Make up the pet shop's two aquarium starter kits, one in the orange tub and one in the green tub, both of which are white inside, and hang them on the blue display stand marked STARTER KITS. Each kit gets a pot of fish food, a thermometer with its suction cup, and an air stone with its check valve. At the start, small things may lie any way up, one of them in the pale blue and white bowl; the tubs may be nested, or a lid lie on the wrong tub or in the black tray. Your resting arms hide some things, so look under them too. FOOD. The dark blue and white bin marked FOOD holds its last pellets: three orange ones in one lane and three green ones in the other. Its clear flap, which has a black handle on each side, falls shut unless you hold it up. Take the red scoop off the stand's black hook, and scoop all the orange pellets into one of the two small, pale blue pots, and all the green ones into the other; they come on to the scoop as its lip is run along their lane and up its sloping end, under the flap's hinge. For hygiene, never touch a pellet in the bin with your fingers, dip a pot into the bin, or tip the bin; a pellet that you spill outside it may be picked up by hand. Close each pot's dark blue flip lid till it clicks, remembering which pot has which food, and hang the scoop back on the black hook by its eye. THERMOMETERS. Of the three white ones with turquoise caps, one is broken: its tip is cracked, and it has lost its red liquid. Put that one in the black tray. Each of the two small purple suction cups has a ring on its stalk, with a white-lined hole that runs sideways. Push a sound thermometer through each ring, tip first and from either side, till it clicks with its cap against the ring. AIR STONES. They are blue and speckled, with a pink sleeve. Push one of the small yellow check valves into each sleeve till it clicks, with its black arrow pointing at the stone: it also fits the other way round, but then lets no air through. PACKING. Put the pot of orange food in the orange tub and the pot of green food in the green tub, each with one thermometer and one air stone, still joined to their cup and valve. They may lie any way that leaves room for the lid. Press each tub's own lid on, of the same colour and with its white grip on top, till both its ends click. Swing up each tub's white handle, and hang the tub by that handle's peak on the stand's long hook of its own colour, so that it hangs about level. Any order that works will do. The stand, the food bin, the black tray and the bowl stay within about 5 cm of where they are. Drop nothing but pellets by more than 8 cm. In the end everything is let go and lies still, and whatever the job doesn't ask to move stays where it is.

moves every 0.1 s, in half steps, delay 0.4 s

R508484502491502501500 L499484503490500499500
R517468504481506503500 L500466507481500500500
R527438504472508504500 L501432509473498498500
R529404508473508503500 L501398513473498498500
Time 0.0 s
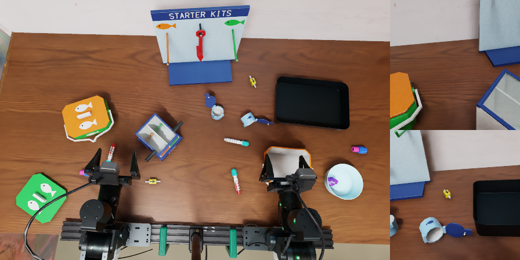C576 R565671274501516599599510497097 L443673278507516599599508492096

R530394509473508503500 L501388516473498498500
R527396513472506504500 L499388517472496497500
R529396515471506502500 L502392518472496497500
R530396517472506501500 L500390519473496496500
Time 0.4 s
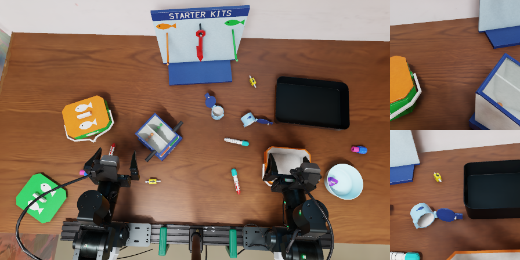C576 R568670274506533594599510490097 L443672278506534594599508491096

R534394516471506499500 L500390522473496496500
R536394515469508501500 L500392522473496496500
R537394517471508499500 L500392522473496496500
R538398518473508498500 L500394522473496496500
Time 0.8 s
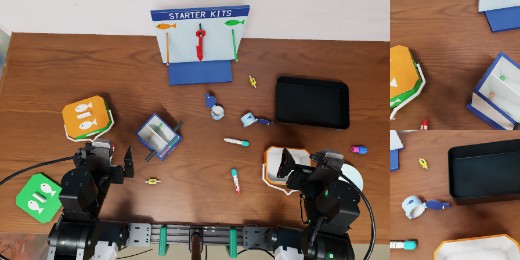C576 R574658275511556582597511480097 L443659280505557582599506490096

R541402516472508497500 L502396522475496495500
R544404517472508497500 L503398524475496495500
R543414515475508495500 L504408521480496494500
R541422516481508493500 L503420524484496494500
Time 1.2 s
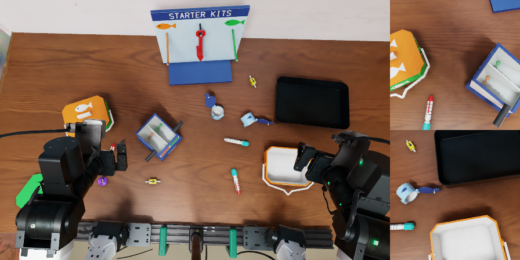C576 R579645276512575565596509473097 L442646282503577564599504491096

R529448512492506491500 L504444517493498493500
R522468512502502492500 L503464515503498493500
R514482503503502493500 L504478507506498494500
R512484500503500493500 L504482502507498496500
